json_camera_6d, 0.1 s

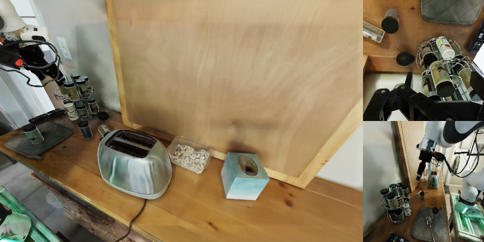R -552 -166 622, -11 57 81, -95 -29 7, 84. Camera 542, 7 -81 -58
{"arm": {"position": [-0.552, -0.166, 0.622], "rotation": [-0.281, 0.767, -0.577, -0.953, -0.292, 0.075], "gripper": 0.084}}

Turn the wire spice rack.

{"arm": {"position": [-0.558, -0.196, 0.640], "rotation": [-0.083, 0.766, -0.637, -0.990, -0.136, -0.034], "gripper": 0.049}}
